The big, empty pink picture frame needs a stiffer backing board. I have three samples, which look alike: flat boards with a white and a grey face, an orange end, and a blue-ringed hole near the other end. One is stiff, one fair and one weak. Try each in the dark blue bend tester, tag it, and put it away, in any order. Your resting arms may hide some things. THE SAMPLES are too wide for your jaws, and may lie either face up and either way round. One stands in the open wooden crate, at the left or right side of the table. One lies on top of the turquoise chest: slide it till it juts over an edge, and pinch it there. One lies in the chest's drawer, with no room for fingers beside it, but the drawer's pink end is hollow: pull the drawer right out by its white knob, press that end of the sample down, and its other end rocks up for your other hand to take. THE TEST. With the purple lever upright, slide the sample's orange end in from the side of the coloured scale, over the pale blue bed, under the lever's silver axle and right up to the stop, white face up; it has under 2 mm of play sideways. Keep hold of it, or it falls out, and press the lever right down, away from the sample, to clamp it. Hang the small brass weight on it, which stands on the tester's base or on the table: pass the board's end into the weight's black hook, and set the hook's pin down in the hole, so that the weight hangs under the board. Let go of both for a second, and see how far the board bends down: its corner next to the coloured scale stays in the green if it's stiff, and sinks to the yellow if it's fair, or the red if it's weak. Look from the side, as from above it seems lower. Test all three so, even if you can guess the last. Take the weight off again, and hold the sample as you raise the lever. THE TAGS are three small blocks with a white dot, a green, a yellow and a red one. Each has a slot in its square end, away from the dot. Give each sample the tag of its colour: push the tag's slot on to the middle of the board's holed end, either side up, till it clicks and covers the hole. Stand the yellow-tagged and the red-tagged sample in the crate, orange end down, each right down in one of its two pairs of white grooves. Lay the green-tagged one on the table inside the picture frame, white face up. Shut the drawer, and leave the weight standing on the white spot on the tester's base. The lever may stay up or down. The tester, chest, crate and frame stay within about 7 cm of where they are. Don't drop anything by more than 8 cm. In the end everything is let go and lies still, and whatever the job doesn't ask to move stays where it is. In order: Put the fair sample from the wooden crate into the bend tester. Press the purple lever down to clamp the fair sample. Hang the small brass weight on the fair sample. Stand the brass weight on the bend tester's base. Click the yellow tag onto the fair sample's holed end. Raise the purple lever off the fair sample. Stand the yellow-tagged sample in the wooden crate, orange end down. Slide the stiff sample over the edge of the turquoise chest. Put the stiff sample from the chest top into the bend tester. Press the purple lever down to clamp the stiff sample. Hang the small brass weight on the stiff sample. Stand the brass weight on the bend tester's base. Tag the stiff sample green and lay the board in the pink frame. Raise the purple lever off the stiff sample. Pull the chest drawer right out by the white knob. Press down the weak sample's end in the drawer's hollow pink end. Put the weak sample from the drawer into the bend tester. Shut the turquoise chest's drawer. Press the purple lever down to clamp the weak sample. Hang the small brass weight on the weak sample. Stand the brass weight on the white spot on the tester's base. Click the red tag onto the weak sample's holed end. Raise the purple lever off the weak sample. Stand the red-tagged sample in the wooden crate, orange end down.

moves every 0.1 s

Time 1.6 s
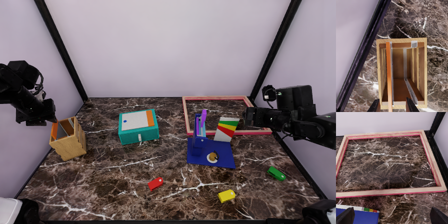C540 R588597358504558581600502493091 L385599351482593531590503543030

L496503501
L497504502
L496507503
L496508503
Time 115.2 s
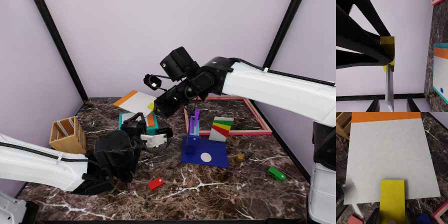C540 R492583351447575540559499581027 L478583343509498600496600502032

L510496508
L510496510
L510496511
L510497510
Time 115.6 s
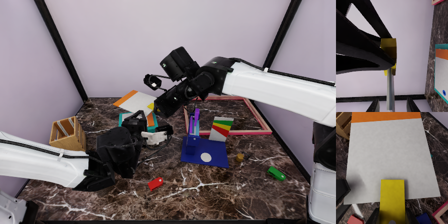C540 R492583351447575540559499581027 L479582346509498600496600502032

L510497507
L510497504
L509497503500502497500
L509497503
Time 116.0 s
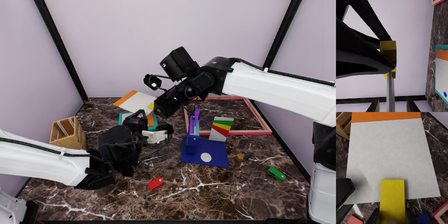C540 R492583351447575540559499581027 L479582347510498600495600502032

L508497503
L508497503500501497500
L507497502500501497500
L504499501
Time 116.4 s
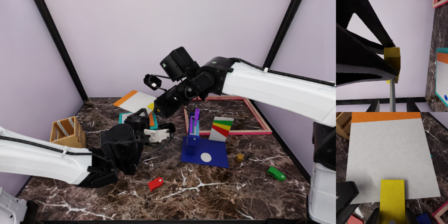C540 R492583351447575540559499581027 L481581347510498599497600502032

hold
hold
hold
hold
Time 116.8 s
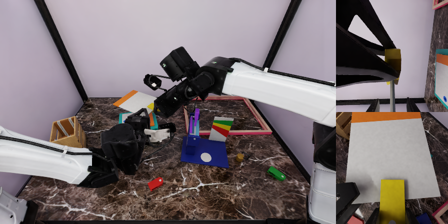C540 R492583351447575540559499581027 L481581347511498599498600502032

L500500500500499500468
L500500500500500500468
L500500500500500500482
hold
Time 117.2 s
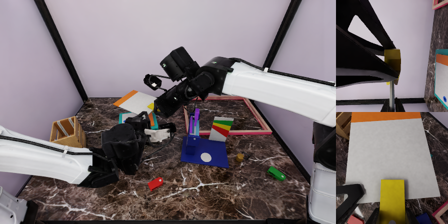C540 R492583351447575540559499581027 L481582347511498599498600502005

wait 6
R500500500500500500518
R500500500500500500518
R500500500500500500518
hold
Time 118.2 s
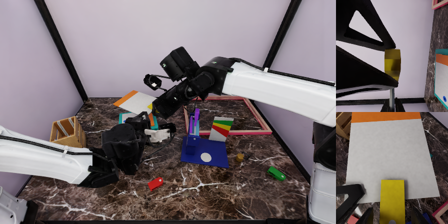C540 R492583351447575540559499581045 L481582347511498599498600502005

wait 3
R507490495
R515481490
R522472485 L484499499499497495496
R528464481 L469498499497494490496
R529459479 L457498498496493487496
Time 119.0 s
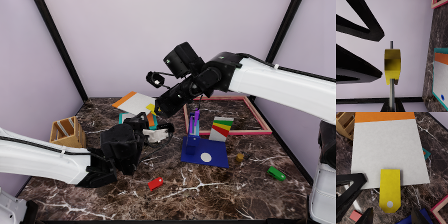C540 R495579348447575540559499581045 L478582348509499600501600500005

R523469484 L448494498496491482496
R516481489 L447493498495490479496
R510490493 L456498499495491482496
R508493495 L456502499494491482496
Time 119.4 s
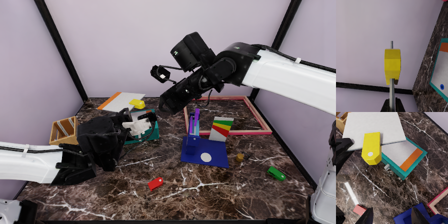C540 R499574346447575540559499581045 L465577348503501600521598498005

R507492495 L454505499493491481496
R506491496 L462508498493492486496
R505490496 L460504498494491484496
R504490497 L459504498493491482496
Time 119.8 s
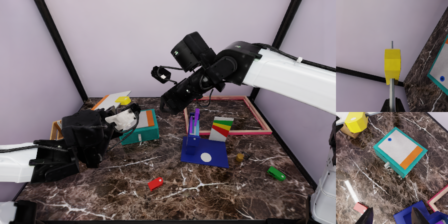C540 R499574345448576539559499581045 L453576348495506600538592496005

R503491498 L466506499494493486496
R502495499 L462501499495491483496
L462498498495491481496
R499502501 L470500499495493485496
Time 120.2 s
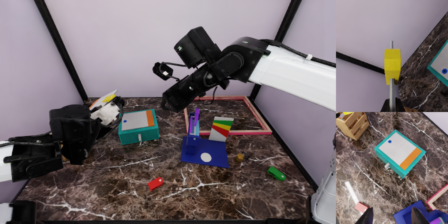C540 R500572345447575540559499581045 L441576349488512599553585496005

R499503501 L465496498496491482496
R499503501 L463494498496490479496
R499503501 L457495499496488477496
R499503501 L453494498496487475496
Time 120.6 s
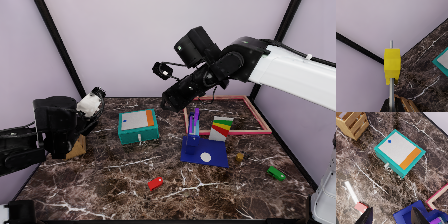C540 R500572345447575540559499581045 L429574349481518596569573500005

R499503501 L454495497496487475496
R499503501 L456496497496487475496
R499503501 L458497497497486475496
R499503501 L460497497497486475496
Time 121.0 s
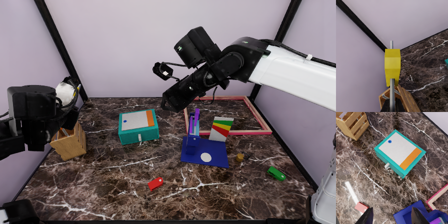C540 R500572345447575540559499581045 L414572349472527592583554510005

R499502501 L461497497498486475496
R499503501 L462496497498487475496
R499503500 L463496498499486475496
R499503501 L465496499499486475496
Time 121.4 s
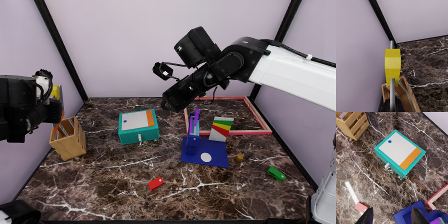C540 R500572345447575540559499581045 L400571349464536586591534524005

R499502501 L467496499500486475496
R499502501 L471497500500488477496
R499502501 L480499501500491482496
R499502500 L485501501500493485496
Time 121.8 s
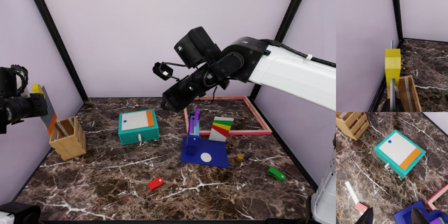C540 R500572345447575540559499581045 L390571349460544580592516537005

R499502500 L489501501501494487496
R499502500 L488500501502494489496
R499502501 L489498501502494490496
R499502501 L494499502502496494496
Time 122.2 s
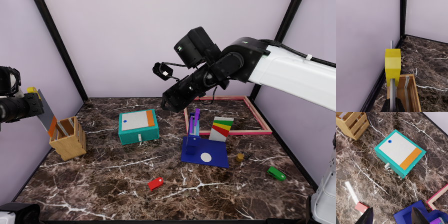C540 R500572345447575540559499581045 L386573348460549577590506543005

R499502501 L497500502502498496496
L499503502502499498496
L499505502
L498507501
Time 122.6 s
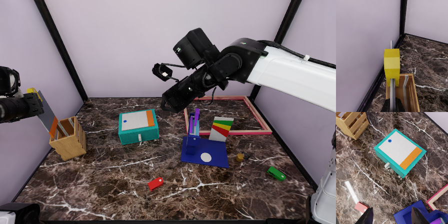C540 R500572345447575540559499581045 L386574348461551577590504543005

L498505501
L498500502503498500496
L498495502504498500496
L498495502504498500496
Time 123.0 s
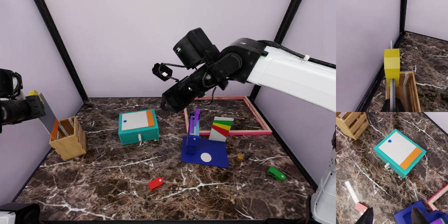C540 R500572345447575540559499581045 L386576348461552576590504543005

L498495502504499501496
L498495502504499501496
L498496502504499501496
L498497501
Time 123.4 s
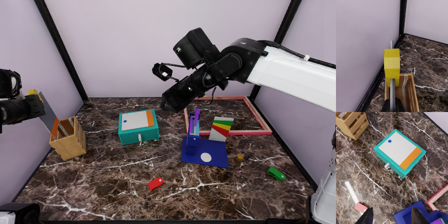C540 R500572345447575540559499581045 L386575349461549578590503543005

L498499501
L498499500
L498500499
L498501499
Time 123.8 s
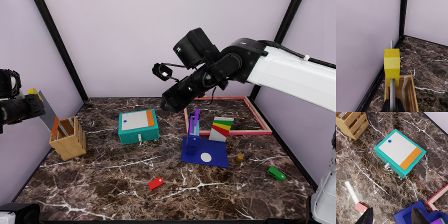C540 R500572345447575540559499581045 L386575349461548578590502544005

hold
hold
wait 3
L500502500
L499504500
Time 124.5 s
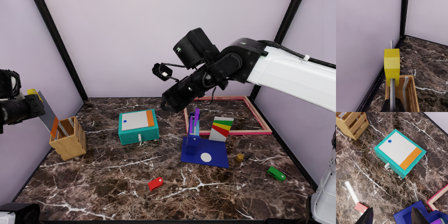C540 R500572345447575540559499581045 L385575349460548578590503544005

L499504500
L499502500
hold
L501498501
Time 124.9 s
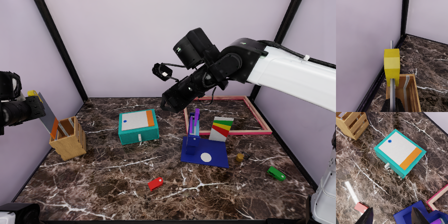C540 R500572345447575540559499581045 L385576349460549577590503544005

hold
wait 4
L501502500
L502503501
L502505501
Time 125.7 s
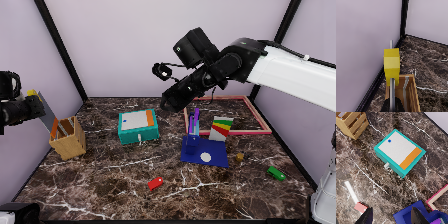C540 R500572345447575540559499581045 L385576349460548578590503544005

L501507501
L500508502501500501496
L500508503
L500507501503500501496
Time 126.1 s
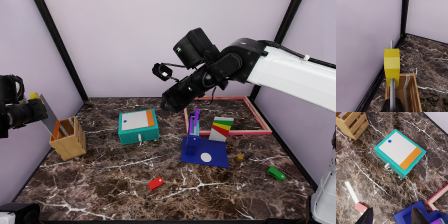C540 R500572345447575540559499581045 L385579349460548578590503544005

L501505499504500502496
L502506497504500502496
L503503497504500502496
L502500499503500502496
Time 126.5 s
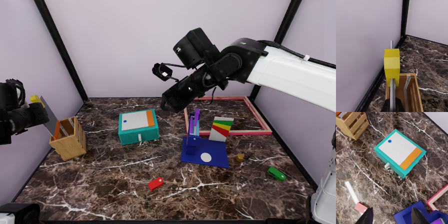C540 R500572345447575540559499581045 L385581348459545579589502545005

hold
hold
hold
hold
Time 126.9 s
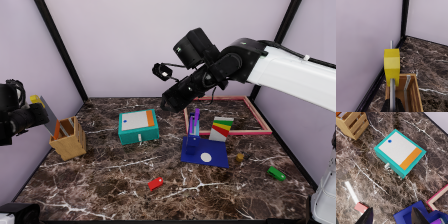C540 R500572345447575540559499581045 L385581348459544580589503545005

L502509498502500502496
L503518496504500502496
L502530496504499501496
L500535499
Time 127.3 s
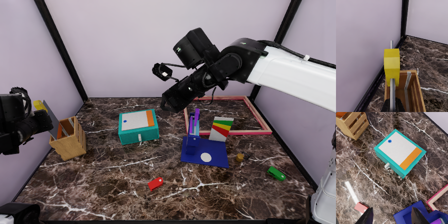C540 R500572345447575540559499581045 L386587347458541581589503545005

L499537501500499500496
L499536503
L499529503499500499496
L500519503
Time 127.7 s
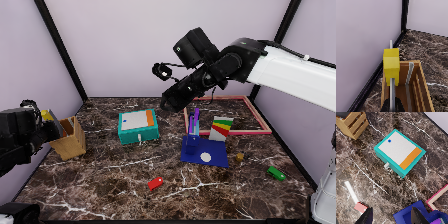C540 R500572345447575540559499581045 L386598347458542581589504545005

L500515502
L500514502
L500516501
L500516501
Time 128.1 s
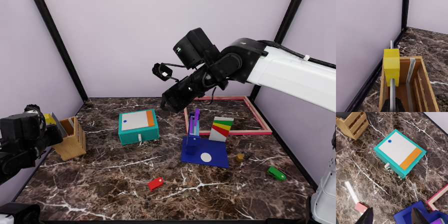C540 R500572345447575540559499581045 L386603347458542581589504545005

L500512502
L500510502
L500510501
L500511501
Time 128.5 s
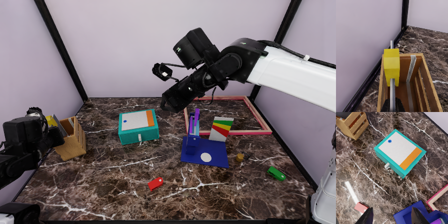C540 R500572345447575540559499581045 L386605347458541581589503545005

L500510500500500500496
L500508501
L500505500
L500502501
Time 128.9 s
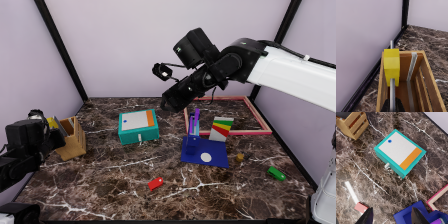C540 R500572345447575540559499581045 L386607347458541581589503545005

hold
hold
hold
L500501501500500499522
L500501501500500499522
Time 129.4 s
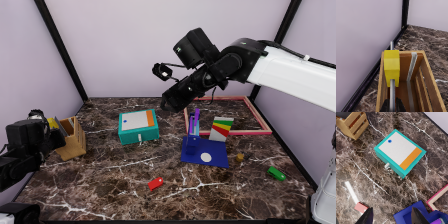C540 R500572345447575540559499581045 L386607347458540581589503545016

L500501500500500500519
L500504499
L500506498
L500506497497500500500
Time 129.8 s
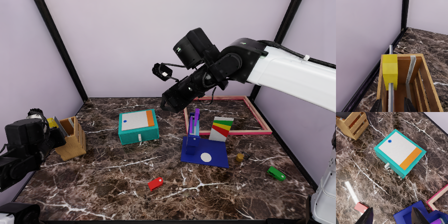C540 R500572345447575540559499581045 L386606348458539582589502545025

L506495486498500500500
L513484474499500500500
L522474476497504500500
L527468484493507500500
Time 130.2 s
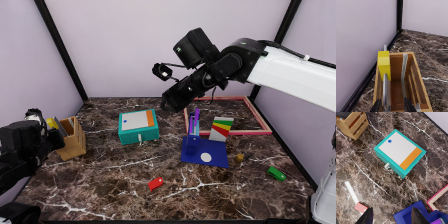C540 R500572345447575540559499581045 L392600343462537585592502540025

L529469503487511500540
L533476516482515501540
L535483523481517501535
L538486524483520500510
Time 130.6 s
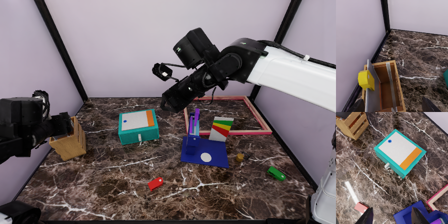C540 R500572345447575540559499581045 L400590349471547583595507530071

L535488519486519500507
L536487518488520500500
L538484521489520500500
L537486520489519500500
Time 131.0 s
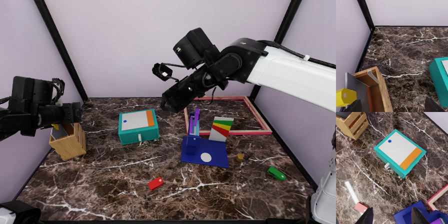C540 R500572345447575540559499581045 L409586358483556581599510514074

L539489521489520499500
L540491520489521499500
L538491519490520499500
L541493520490521499500
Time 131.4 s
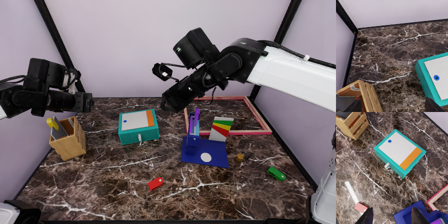C540 R500572345447575540559499581045 L419583366495563578599511498074

L543495520490521498500
L542496518490520498500
L543499518490521497500
L544501517490522497500
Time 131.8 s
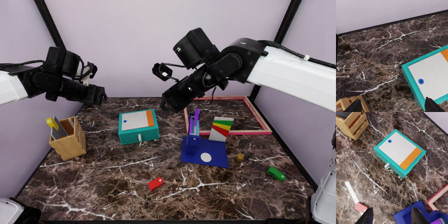C540 R500572345447575540559499581045 L429583375507569572598510481074

L542501515491521497500
L545503515491522496500
L546506514491522496500
L544506513491521496500
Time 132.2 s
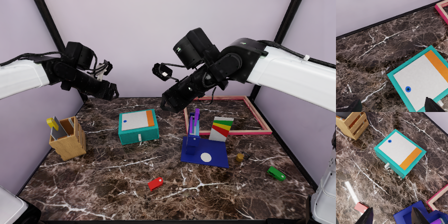C540 R500572345447575540559499581045 L440585382520574564593506465074

L545510512491521495500
L546512511491522495500
L544512509491521494500
L545514508491522493500
